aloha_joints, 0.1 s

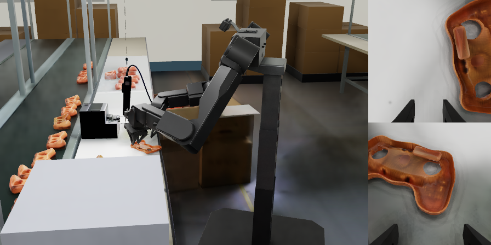R joints -34 10 33 -56 -11 62 20, 578 17 31, 9 81 -58, 99 -11 0, 56. L joints 27 -33 -37 90 43 -8 -75, 562 192 65, 25 -22 -94, -62 -78 2, 24. Torso joints 60. Base. Camera -122 1827 797, 26 -90 -34, -96 -27 0
[0.474, -0.572, -0.643, 1.569, 0.754, -0.141, -1.308, 0.24, -0.601, 0.179, 0.573, -0.978, -0.200, 1.089, 0.341, 0.56, 0.060, 0.000, 0.000, 0.000]

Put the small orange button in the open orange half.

[0.557, -0.616, -0.684, 1.474, 0.821, -0.271, -1.291, 0.26, -0.601, 0.179, 0.573, -0.978, -0.200, 1.089, 0.341, 0.56, 0.060, 0.000, 0.000, 0.000]
